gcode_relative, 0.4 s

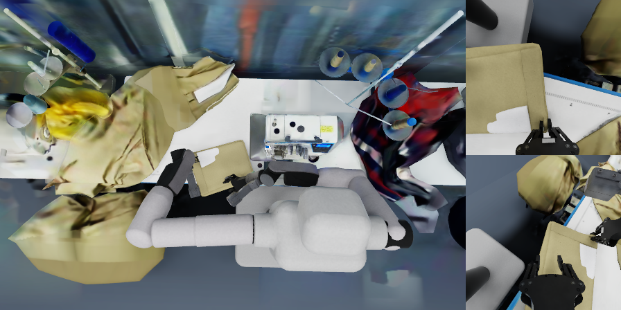R 149 275 66, -13 63 -77, 77 55 32, 39. L 257 455 26, 13 3 -99, -30 96 -1, 10. Camera 79 250 1416, 15 1 -99, 3 -100 0

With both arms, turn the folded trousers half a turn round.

T1 G91 G1 X9.3 Y-18.5 Z-5.3 A-3.2 B-6.7 C13.9 S39.1
T2 G91 G1 X0.0 Y0.0 Z0.0 A0.0 B0.0 C0.0 S0.0
